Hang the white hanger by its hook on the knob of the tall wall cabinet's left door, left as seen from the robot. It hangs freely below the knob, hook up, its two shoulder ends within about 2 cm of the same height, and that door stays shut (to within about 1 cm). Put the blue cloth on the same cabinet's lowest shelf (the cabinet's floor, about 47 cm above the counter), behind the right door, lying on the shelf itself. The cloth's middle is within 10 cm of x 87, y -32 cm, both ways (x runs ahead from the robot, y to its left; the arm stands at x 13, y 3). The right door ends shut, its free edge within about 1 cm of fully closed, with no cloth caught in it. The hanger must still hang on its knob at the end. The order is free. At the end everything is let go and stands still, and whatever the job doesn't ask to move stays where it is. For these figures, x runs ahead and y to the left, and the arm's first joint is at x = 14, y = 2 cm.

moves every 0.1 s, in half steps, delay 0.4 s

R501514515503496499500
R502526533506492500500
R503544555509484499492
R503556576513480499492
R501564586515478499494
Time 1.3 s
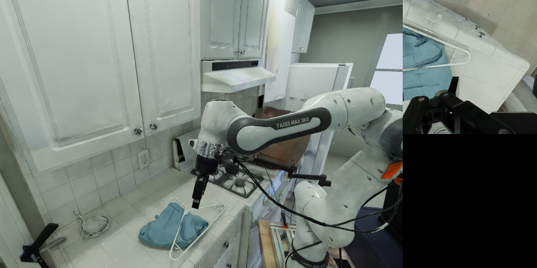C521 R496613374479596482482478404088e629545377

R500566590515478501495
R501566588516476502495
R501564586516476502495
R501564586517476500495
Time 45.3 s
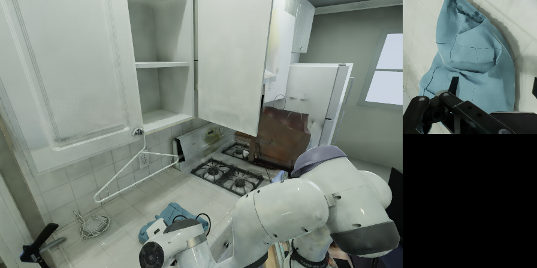C521 R477675390508571570491571430088e572565329

R477498483
R476492480496498505500
R476490480496498505500
R476488478496498505500
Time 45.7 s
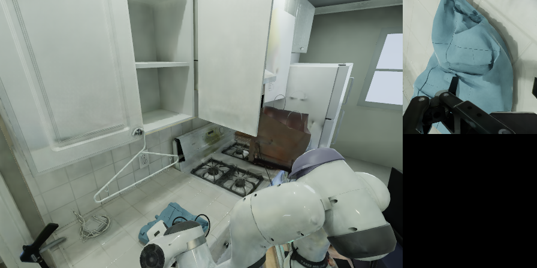C521 R477678391509571570493571430088e570566329

R478488479496498505500
R479486481
R484486485
R490488492
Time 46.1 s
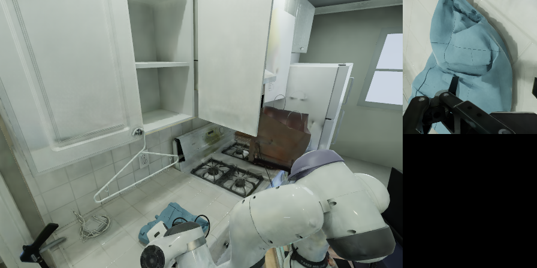C521 R477678391508571570494571430088e570567328

R497492497
R501494503
R503494503
R503496503
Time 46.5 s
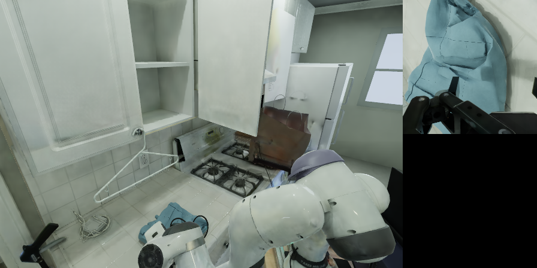C521 R474678388506572569493569428088e570567328

R506498502
R506500502
R506500502
R506500502
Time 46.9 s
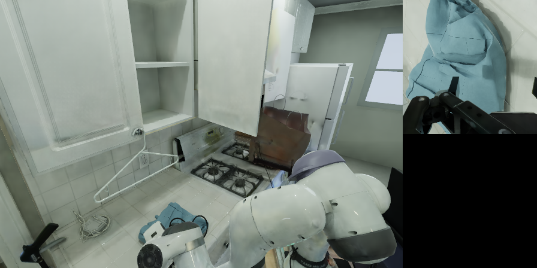C521 R473677388506572569493569428088e570567328

R504500500
hold
hold
hold
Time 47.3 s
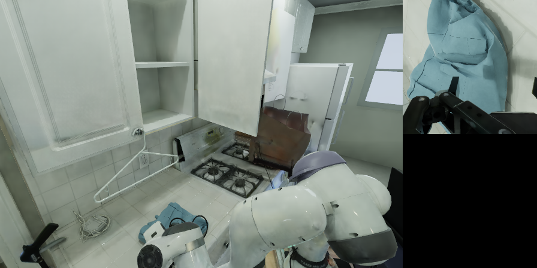C521 R473677388506572569493570429088e570567328

hold
R500508506
R502514511
R502528529
R502540539
R500540540
R495536541
R495532536
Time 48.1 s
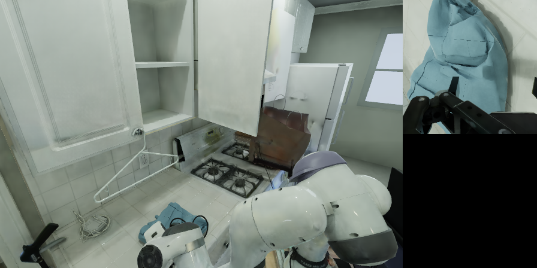C521 R474677389507572569493570429088e570567327

R492528531
R493526523
R493522519
R493520519
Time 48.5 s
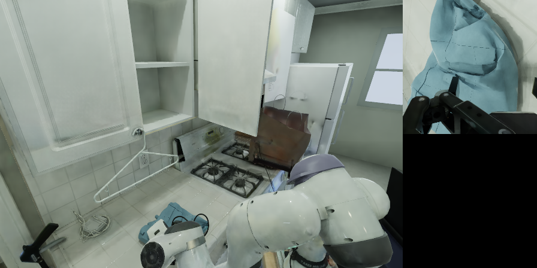C521 R476680394508571570493571430088e569569327

R493520519
R493518523
R493518525
R492516521
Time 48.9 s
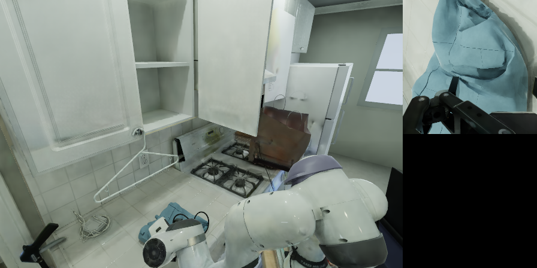C521 R476681398508571570493571430088e567569327

R491514514
R490512509
R492512505
R492512505
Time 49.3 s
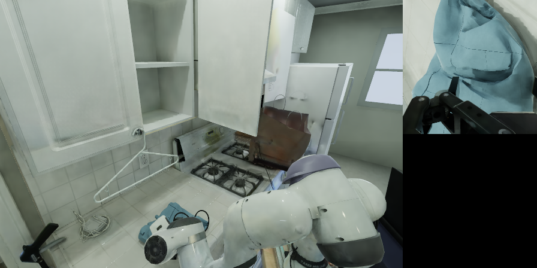C521 R476682400508571570493571429088e567570328

R492512505
R493512506
R496510505
R497508501
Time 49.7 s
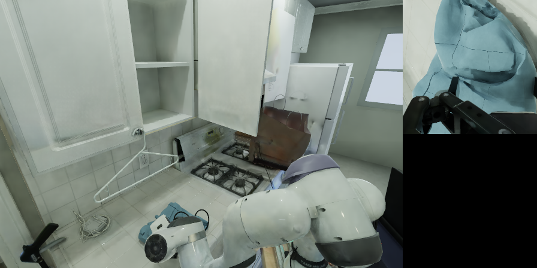C521 R476682401508571570493570429088e566570328

R499506497
R499502497
hold
hold
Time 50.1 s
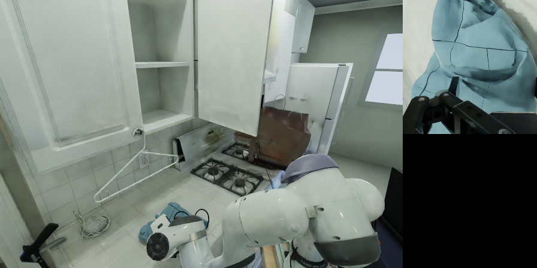C521 R475683402506572569493570429088e566570328

R498498499500500500460
R498498499500500500460
R498498499500500500460
R498498499500500500460
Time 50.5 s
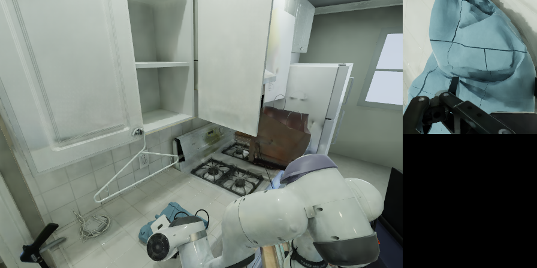C521 R475683402506572569493569428088e565570328

R498498499500500500460
R498498499500500500460
R498498499500500500460
R500498500500502500460
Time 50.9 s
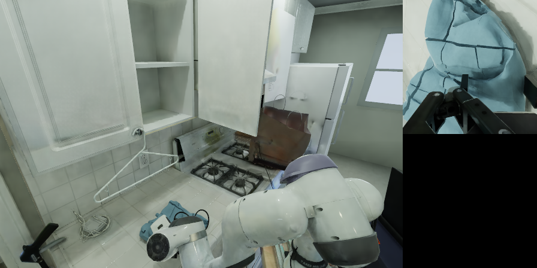C521 R475684402506572569493569428062e565570328

R500498500500502500460
R500498500500502500460
hold
hold
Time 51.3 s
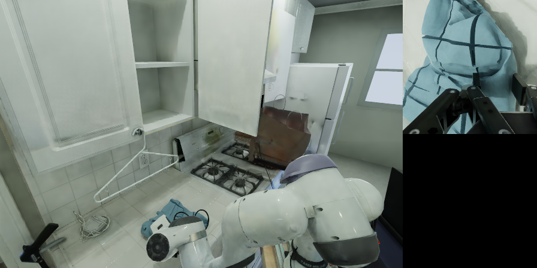C521 R475683402506572569493569428042e565570328

hold
hold
hold
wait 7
R503486497
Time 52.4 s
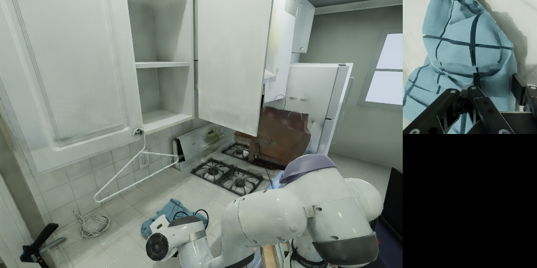C521 R475683402506572569493569428041e565570328

R506472496
R510440491
R515412489
R522390483
R527384478498500499490
R539382476501510496490
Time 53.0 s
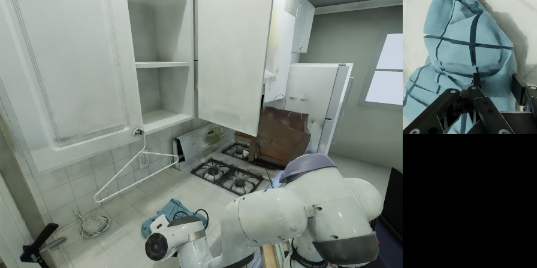C521 R475682402507572569492570429041e566569329

R547382477503518493490
R548388480508528490490
R546392481512534490490
R543400482516540491490
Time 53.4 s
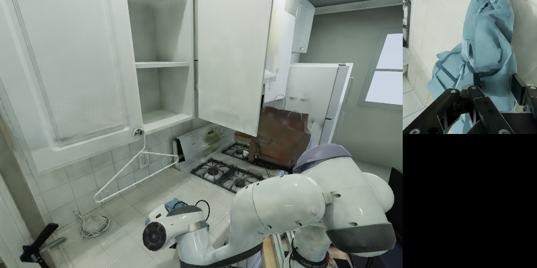C521 R476667400508571570490571430041e573564330

R541406483518544492490
R538410484520546493490
R534412485523546491490
R533404487524546492490
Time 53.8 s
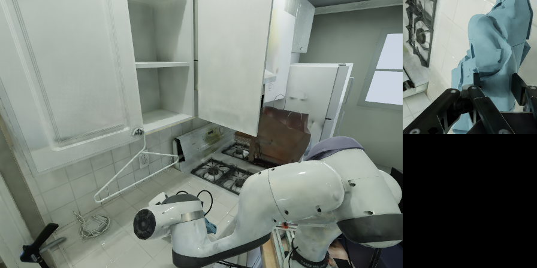C521 R484650397523567571483574435041e578561331

R533394487525544490490
R531380491525536490490
R530368494527530491490
R526358504526516493490
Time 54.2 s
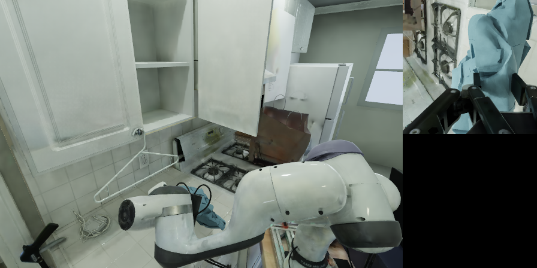C521 R492636395543559568473581447041e575563330

R522348510525504490490
R516346519521488489490
R517344522519478488490
R516344525517466489490
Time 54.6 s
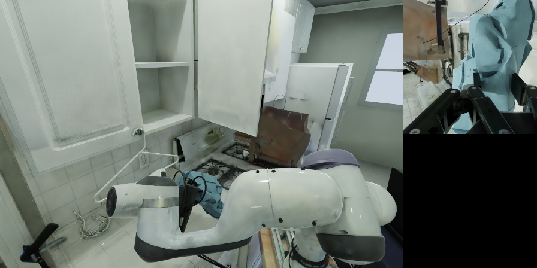C521 R498619395559549564468587463041e571567328

R513346527513458488490
R511352532511452487490
R508362541509450486490
R506368547508448486490
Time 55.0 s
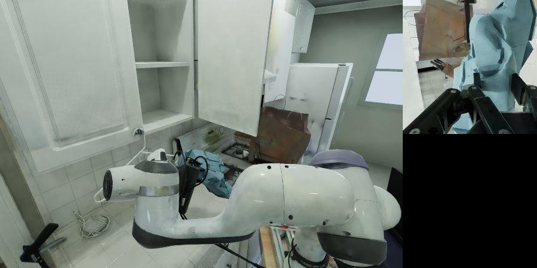C521 R500597399559538571472592474041e574566327

R504372551508448486490
R504374553508446486490
R502376550508446484490
R501376548508446484490
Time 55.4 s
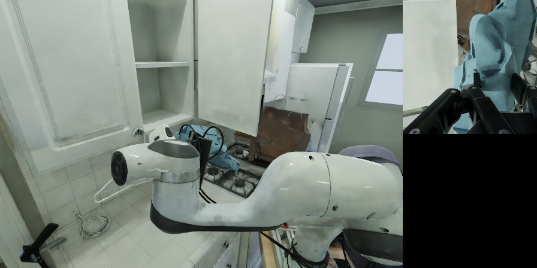C521 R502572402546529584480595478040e586563325

R500376545509448482490
R499418532506460485490
R499460521502474488490
R496492509502484490490
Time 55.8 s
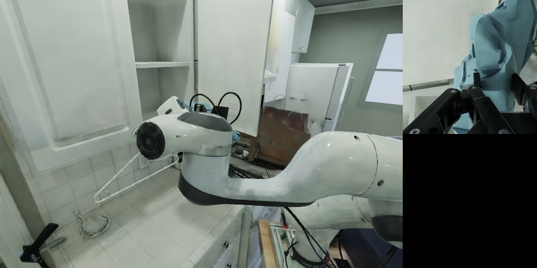C521 R503549409526522594488597481040e600558327

R493504506502488490490
R494504504502488490490
R497504503503490493490
R499502502502492494490
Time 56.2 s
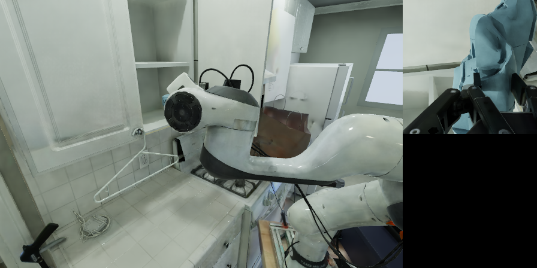C521 R503536413512519597493598482040e609556331

R504500501501494496490
R504498501
hold
hold
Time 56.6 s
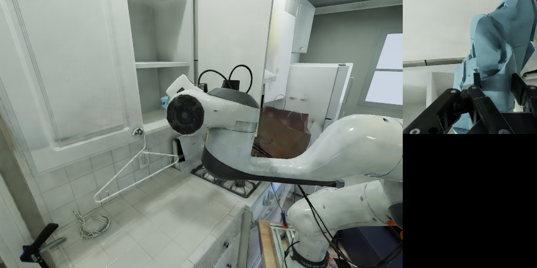C521 R502537413510518598497598482040e610556330

hold
hold
hold
hold
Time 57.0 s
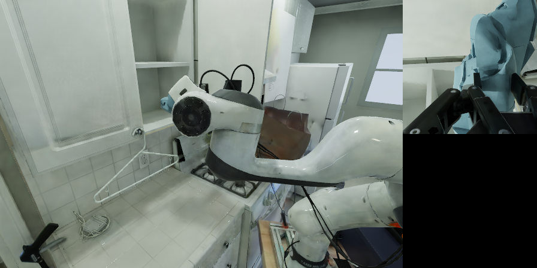C521 R503536414508517598498599483040e611557329

hold
Re487516478
Re478532457
Re467552436
R505498498e460568420
R507498494e453578416
R505500491504504500490e451582419
R505502493e449582427
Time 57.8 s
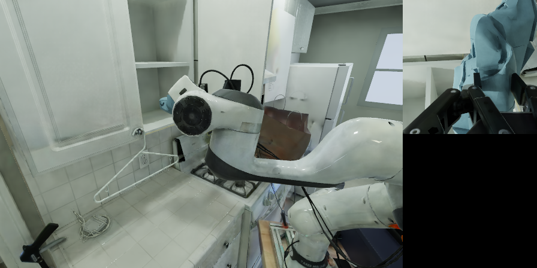C521 R502537414506518598498598482040e610559328

R503500497e460564446
hold
hold
R497500503
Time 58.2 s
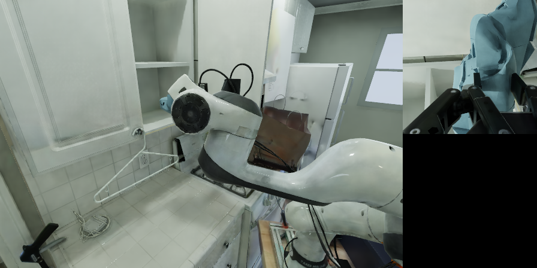C521 R502537414508518598498598482040e605567318

R494502504495496502490
R495500507495496502490
R496500505
R496502505
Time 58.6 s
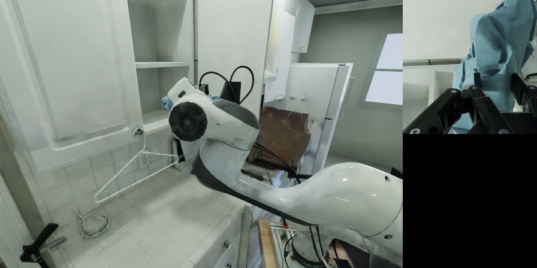C521 R503536413510515598499599485040e600576311

R495504502
R496504500
R496502499
R497502497
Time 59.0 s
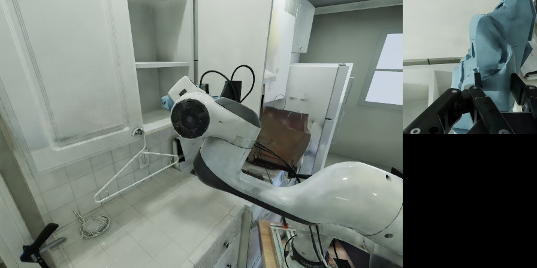C521 R503536413509516598498599484039e600576311

R498500495
hold
hold
hold
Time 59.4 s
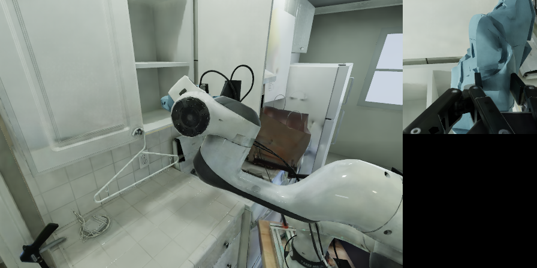C521 R503536414508517598498599483038e600575312

hold
R496502522
R492504544503504499490
R486508572503506499490
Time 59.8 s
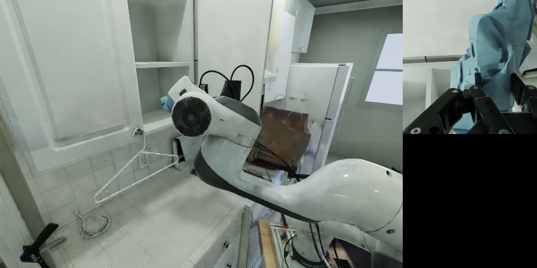C521 R502537413507518598498598483037e600574312

R482510594506508500490
R477510605508508501490
R481508578508506501490
R477510572508506501490
R473510571508506501490
R469512582511506500490
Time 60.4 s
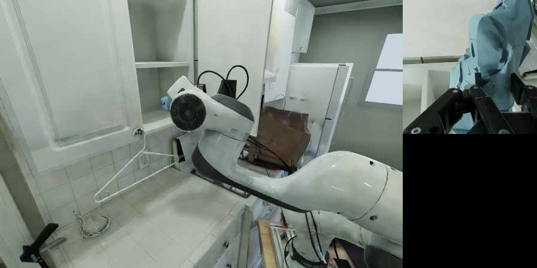C521 R501538422509519598499598481037e597572314

R475508565510506502490
R466504568508504501490
R455500568508500501490
R442498574508500501490
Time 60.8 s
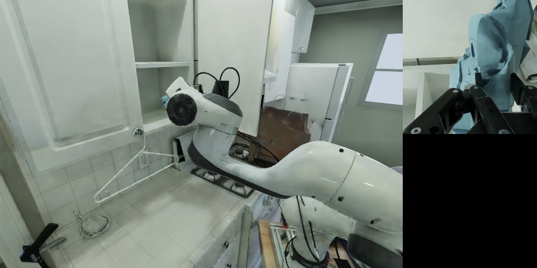C521 R498540434510518598499598482037e591569317

R452496559506500502490
R445494560506498502490
R437492559506494502490
R424492565506490502490
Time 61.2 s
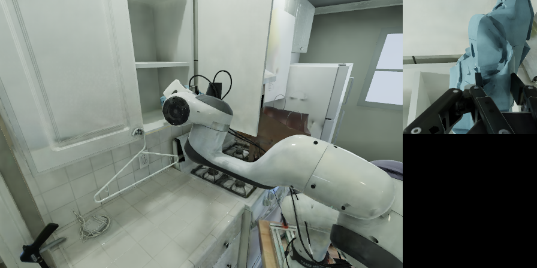C521 R494542444511516598499599484037e585567321

R440492552506494502490
R433494552506486502490
R425494551506478502490
R421498551503474503490
